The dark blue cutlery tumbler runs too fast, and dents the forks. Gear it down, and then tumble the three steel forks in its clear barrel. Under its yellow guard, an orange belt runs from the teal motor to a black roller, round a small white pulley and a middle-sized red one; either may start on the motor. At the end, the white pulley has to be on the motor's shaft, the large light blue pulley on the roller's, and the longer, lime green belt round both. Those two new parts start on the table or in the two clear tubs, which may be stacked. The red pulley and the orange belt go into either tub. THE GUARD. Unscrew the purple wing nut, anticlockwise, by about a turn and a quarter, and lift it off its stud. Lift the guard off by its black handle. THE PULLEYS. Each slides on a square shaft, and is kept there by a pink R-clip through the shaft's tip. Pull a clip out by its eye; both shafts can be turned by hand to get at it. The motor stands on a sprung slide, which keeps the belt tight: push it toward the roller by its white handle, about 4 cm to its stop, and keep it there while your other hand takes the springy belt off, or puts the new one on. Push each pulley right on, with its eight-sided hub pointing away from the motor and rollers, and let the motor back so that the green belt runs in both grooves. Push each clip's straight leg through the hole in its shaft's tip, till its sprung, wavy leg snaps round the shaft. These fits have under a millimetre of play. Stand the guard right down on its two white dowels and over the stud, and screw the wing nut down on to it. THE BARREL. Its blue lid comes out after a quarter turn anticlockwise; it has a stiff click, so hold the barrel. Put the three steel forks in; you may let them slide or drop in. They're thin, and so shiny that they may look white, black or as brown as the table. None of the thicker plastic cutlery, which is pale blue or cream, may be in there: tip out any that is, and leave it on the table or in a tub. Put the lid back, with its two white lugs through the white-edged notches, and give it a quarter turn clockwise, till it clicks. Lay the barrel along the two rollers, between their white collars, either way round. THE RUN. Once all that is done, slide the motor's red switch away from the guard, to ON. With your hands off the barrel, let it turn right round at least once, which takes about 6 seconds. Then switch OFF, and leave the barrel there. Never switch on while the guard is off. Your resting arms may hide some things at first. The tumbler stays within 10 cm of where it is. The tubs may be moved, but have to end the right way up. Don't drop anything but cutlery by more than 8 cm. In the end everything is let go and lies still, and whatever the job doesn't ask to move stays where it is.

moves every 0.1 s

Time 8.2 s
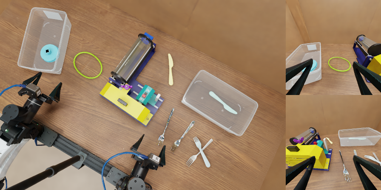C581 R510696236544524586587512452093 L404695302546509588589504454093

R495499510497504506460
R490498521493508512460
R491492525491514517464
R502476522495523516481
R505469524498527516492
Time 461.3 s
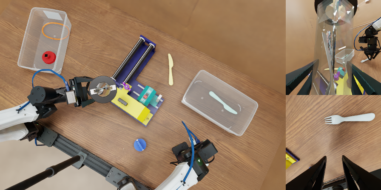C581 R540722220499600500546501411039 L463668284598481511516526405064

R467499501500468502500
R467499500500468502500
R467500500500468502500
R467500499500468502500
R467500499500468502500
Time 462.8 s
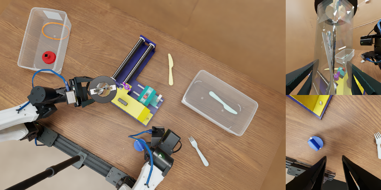C581 R512719226501600500600499501039 L463668284598481511516526405064

R465505499499470503500
R465506498498470503500
R464507498498471503500
R465507497499472502500
R469507496499475502500
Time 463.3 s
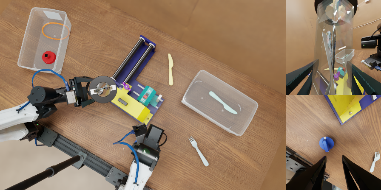C581 R500720229501600500593499536039 L463668284598481511516526405064

R474506494498479502500
R481510492498486502500
R487513491498491502500
R490515490498494502500
R491515492498494502500
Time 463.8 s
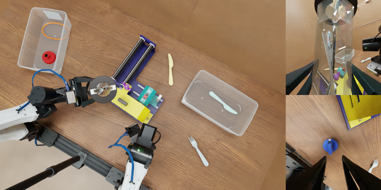C581 R497722230501600500588499547039 L463668284598481511516526405064

R490515491498495503500
R490516491498495503500
R490514490497495503500
R490512490497496503500
R490510491497496503500
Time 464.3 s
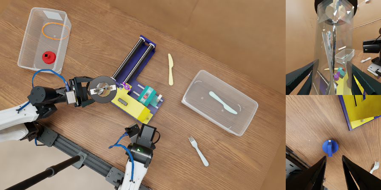C581 R497724230501600501587498548039 L463668284598481511516526405064

R490509491497496503500
R490509491497496503500
R491508491497496503500
R493506493498497503500
R495503497
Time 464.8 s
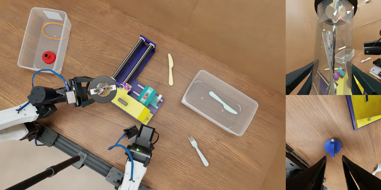C581 R495726228500600498586501551039 L463668284598481511516526405064

R496501498
R497500500
R498500500
hold
hold
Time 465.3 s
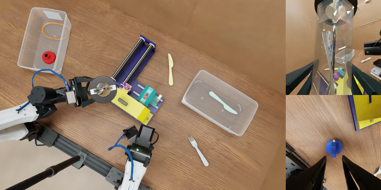C581 R494726228499600499586502552039 L463668284598481511516526405064

hold
hold
R499508499500501499500
R499515499
R500518499
R501512499
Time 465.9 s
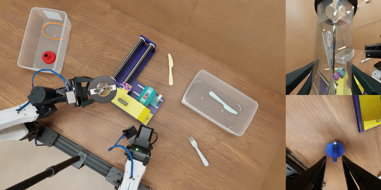C581 R493730227498600499585502553039 L463668284598481511516526405064

R501510499
R502509501
R502510500
R502509500
R502509500
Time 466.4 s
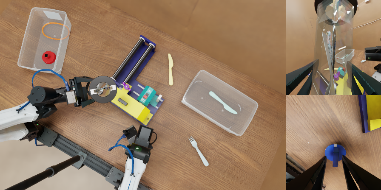C581 R493734227498600499585502553039 L463668284598481511516526405064

R502509500
R502508500
R502505500
R502502501
R502501501
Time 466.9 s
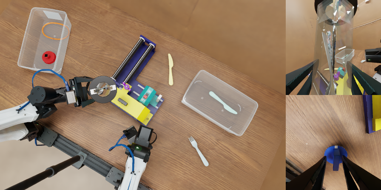C581 R493736227498600498585502553039 L463668284598481511516526405064

R502501501
R502500501
hold
hold
R501500500500500498460
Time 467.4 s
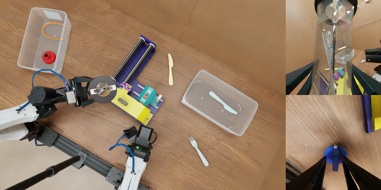C581 R494736227499600498586502551027 L463668284598481511516526405064

R501500500500500499460
R501500500500500499486
R501500500500500500488
R500500500500500500488
R500500500500500500488
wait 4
R500488500 L494507505504499502490
R500476500 L487515509508499504490
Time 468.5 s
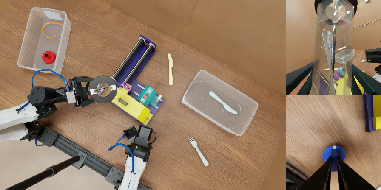C581 R493736225499600495586504551012 L463668285598481511516527405064

R501464505503499499490 L483522510511499506490
R504456518508499498490 L481529509513500509490
R501454526512494498490 L484530504512502509490
R496454529513489499490 L485528502512503508490
R494458529513487500490 L488525500510503507490
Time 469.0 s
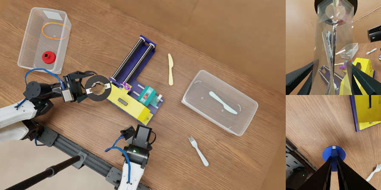C581 R493722228500600500583500555012 L456674290598485512517542411064

R491457530514484501490 L488526501510503508490
R489456531515481502490 L487528502510502508490
R489460528514483502490 L488526501509502507490
R488458528515482502490 L488527501509502507490
R486456528515480502490 L486527502509502508490
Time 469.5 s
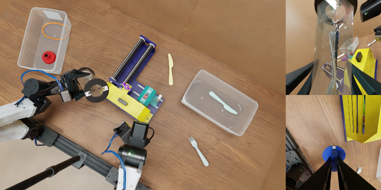C581 R490710237498599512572493569012 L451679293599489510515554417064

R487459525514482502490 L487526502508502507490
R485457525514481502490 L492521498505502506490
R484455524514480503490 L496518496502503504490
R485458523514482503490 L498514495500503503490
R484458522514481503490 L497514496498502503490
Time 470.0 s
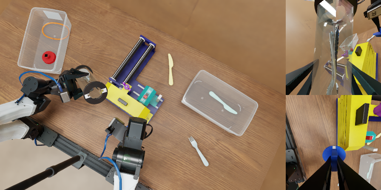C581 R486697245493597525557483580012 L449682293599491509512560421064

R481457520513479503490 L497513497498501503490
R483460519513481502490 L497513498498501503490
R482458520513481502490 L498510499498501503490
R481456519513480502490 L499507499
R483460518513482503490 L499504499
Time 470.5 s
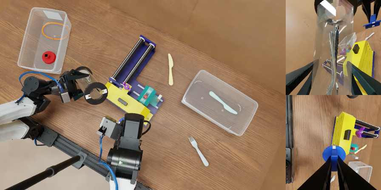C581 R481684251486592535540473588012 L448685293600494508510559420064

R482459518513481503490
R480457518514479503490
R481461516513481502490
R480459515513480502490
R478456516514478503490
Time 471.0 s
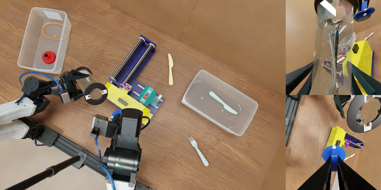C581 R477672258476587543523462590012 L448685293600495508509559420064

R481461515513481503490
R479460514514480503490
R479460513514480502490
R480462513513481502490
R481467511512482502490
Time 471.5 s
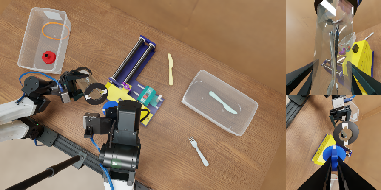C581 R472660264466581548505451587012 L448685293600495508509559420064

R482470510511484502490
R483472509510485503490
R484474507510487503490
R486478505509489502490
R487484504507492502490
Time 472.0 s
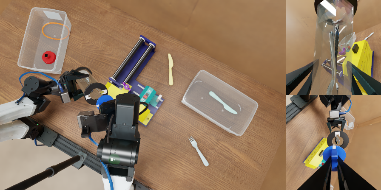C581 R468655267459577549495444583012 L448685293600495508509559420064

R488489504505494502490
R489493505505495502490
R490495505504496502490
R490499504502497502490
R491501502501497502490
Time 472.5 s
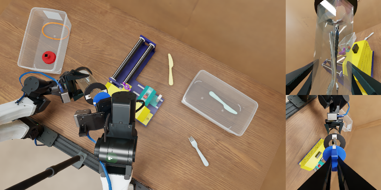C581 R466654270458575551492441580012 L448685293600495508509559420064

R493501500
R495499499
R495498499
R495498499
R495497499
R496498499
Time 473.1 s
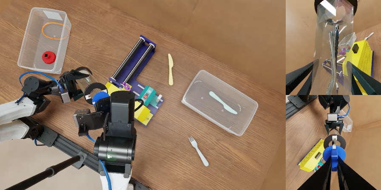C581 R465654270457575551492441580012 L448685293600495508509559420064

R497498499
R498498499
hold
hold
hold
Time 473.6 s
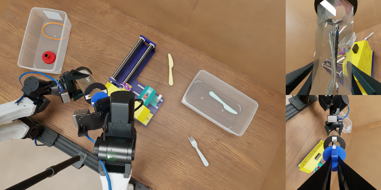C581 R464654270455574550492441580013 L448685293600495508509559420064

hold
R498503502
R496506505
R495509506
R496509505498501500490
R498509504
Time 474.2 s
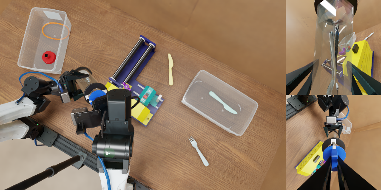C581 R462655272454573550492440579013 L448685293600495508509559420064

R499510505
R499511506
R499511506
R500510505
R502509504
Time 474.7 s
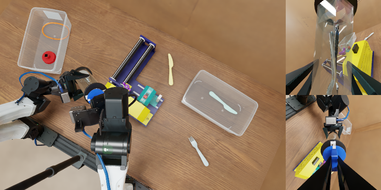C581 R460657273453573550492440580013 L448685293600495508509559420064

R503507503
R504506503
R504506503
R503506503
R503505502
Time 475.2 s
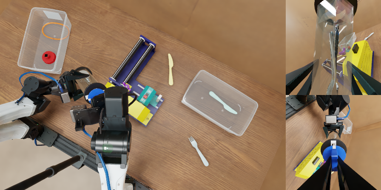C581 R461658273455574550492441580013 L448685293600495508509559420064

R502504501
R501502500
hold
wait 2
R499501501500499501490
R498502503
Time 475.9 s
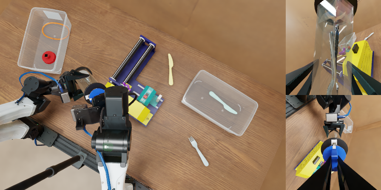C581 R461659274456574550492441580013 L448685293600495508509559420064

R497504503
R496505503500499502490
R496505502
R496503501499500501490
R495502501
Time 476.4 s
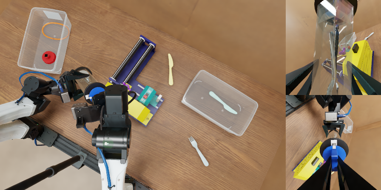C581 R460661275455574550492441580013 L448686293600495508509559420064

R494504502499500500490
R496506504
R495507504
R496506503
R497504502
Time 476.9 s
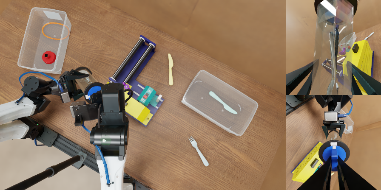C581 R459662276455574550492441580013 L448686293600495508510559420064

R498502501
R498502500
R498502500
R498502500
R498502500
R498502500
R498502500
R498502500
R498502500
R499502500
R499502500
hold
R499501499500499500514
hold
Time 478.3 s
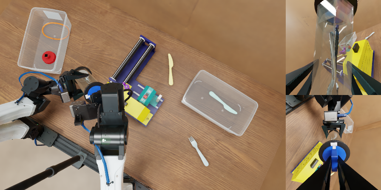C581 R459663277456575550492441581019 L448685293599495509510559420064

hold
R501498500501500500489
R501498500501500500489
R501499499500500500494
R502499499
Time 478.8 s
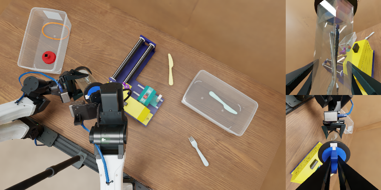C581 R458663277455574550492441580015 L448685293600495508510560420064

R501499499
R501499499
R500500500
R499501502
R498503503
R497504504
R497504504496506504500
R497504504493512508500
R498504504489517511500
R498504503488520513500
R497504502487521514500
